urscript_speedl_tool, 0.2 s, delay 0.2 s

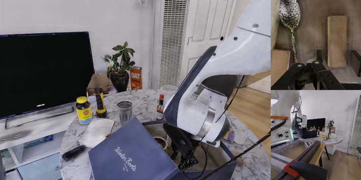R 171 552 435, -27 96 -2, -33 -7 94, 46. Camera 577, 0 43 90, 100 0 0

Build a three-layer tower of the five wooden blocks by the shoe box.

speedl(in_tool([0.001, 0.001, -0.002, 0.00, 0.00, 0.00]), a=5)
rq_move(121)
